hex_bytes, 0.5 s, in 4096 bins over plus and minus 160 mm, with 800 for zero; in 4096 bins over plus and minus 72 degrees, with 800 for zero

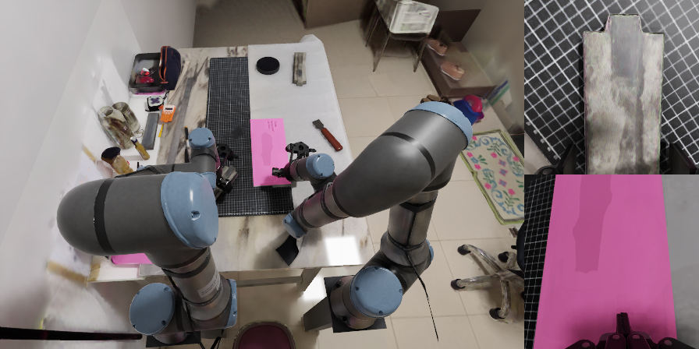R 60 966 578, -35 85 40, 93 35 7, 0. L -186 971 522, 0 100 0, 85 -1 -53, 82. Camera 987, -1 86 51, 100 1 0

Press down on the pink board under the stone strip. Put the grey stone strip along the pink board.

7FC8007FD800800800FF982A80A7018068037FCB9A
